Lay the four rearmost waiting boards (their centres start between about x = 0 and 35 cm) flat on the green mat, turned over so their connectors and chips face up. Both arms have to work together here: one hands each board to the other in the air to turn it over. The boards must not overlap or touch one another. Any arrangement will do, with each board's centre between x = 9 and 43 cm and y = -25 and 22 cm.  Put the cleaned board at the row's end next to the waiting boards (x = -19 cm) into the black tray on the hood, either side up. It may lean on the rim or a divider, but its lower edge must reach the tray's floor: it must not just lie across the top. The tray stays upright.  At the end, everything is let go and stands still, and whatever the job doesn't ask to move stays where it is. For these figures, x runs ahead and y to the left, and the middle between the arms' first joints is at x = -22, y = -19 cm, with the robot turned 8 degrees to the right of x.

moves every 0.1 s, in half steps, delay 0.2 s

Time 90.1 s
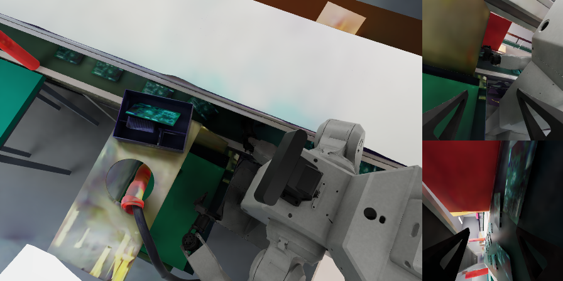C574 R551800380497523597505597477089e632758259 L507765260549520585585469458090e549740130

R496510493495504503500e496502500
hold
hold
hold
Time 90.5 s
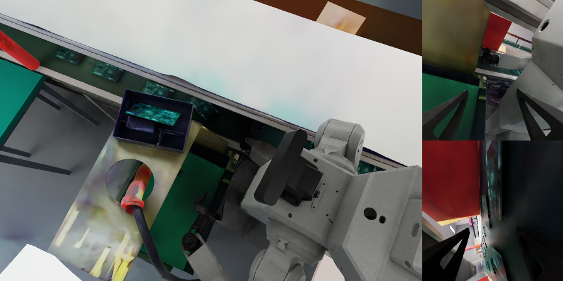C574 R550806378502534594500594466089e629759259 L507765260549520585585469458090e549740130

hold
R499500510e499502505
R497502534e483510514
R495502563e468520525
R493498583e456524532
R491500577e456522532
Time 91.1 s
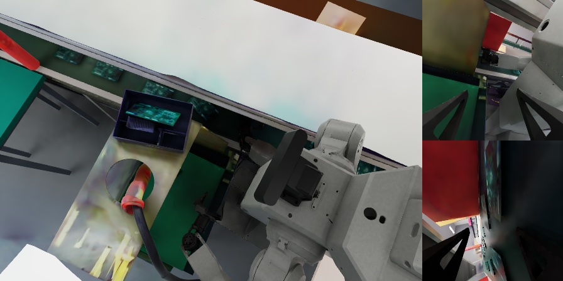C574 R550807381502535594500594465089e628760260 L507765260549520585585469458090e549740130

R491498552e469516523
R494498522e487506510
R499498505
hold
